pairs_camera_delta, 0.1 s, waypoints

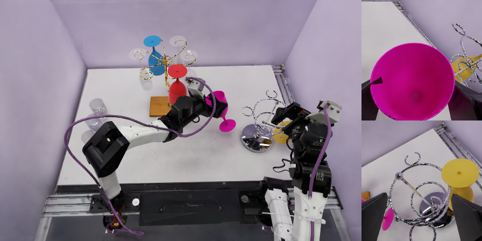R 374 -16 742, 27 -70 66, 89 44 10, 90. L 147 -75 891, 74 -55 39, 60 26 -76, 80. Camera 954, -2 -53 -84

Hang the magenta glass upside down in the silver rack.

R: position x=-50 y=-10 z=-15 rotation rx=+7.5 ry=-15.6 rz=-1.2 grip=+1 | L: position x=-41 y=+8 z=-63 rotation rx=-6.9 ry=+12.5 rz=-9.1 grip=-41
